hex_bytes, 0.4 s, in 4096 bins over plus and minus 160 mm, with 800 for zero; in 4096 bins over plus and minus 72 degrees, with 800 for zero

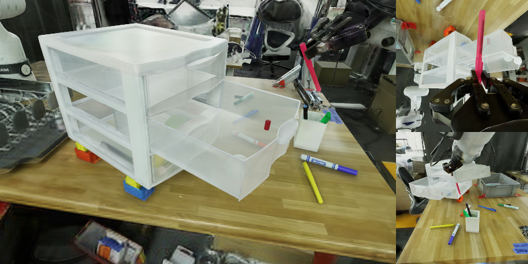R 243 123 531, -79 59 -16, 20 1 -98, 12. Camera 415, 2 54 84, 100 -3 0

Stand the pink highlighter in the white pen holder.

ABE7215F277265980DFFA
